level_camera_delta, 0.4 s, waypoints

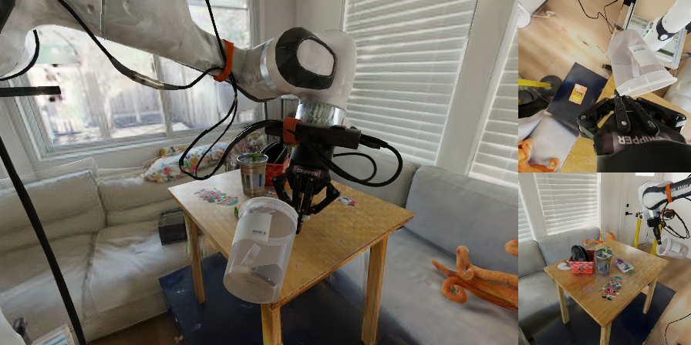R 62 270 400, -23 91 -36, -90 -6 44, 6. Camera 385, -1 38 93, 100 3 0

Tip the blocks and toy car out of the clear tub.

R509549524460501511495
